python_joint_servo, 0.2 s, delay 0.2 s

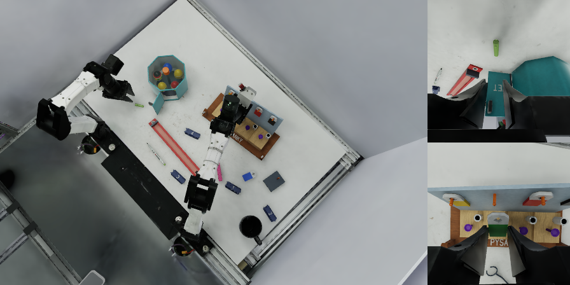R joints 28 118 101 -28 15 13, 498 -82 156, 73 11 -68, 15 -99 1, 29. L joints 16 70 48 -66 8 -107, 208 308 103, 7 -12 -99, 84 55 -1, 27. Camera 116 -321 1487, 15 16 -98, 72 -70 0
right.servo_j([0.481, 2.060, 1.765, -0.492, 0.256, 0.225])
right.gripper.move(0.029)
left.servo_j([0.277, 1.226, 0.846, -1.160, 0.140, -1.875])
left.gripper.move(0.027)

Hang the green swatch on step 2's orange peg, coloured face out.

right.servo_j([0.486, 2.085, 1.787, -0.428, 0.276, 0.237])
right.gripper.move(0.000)
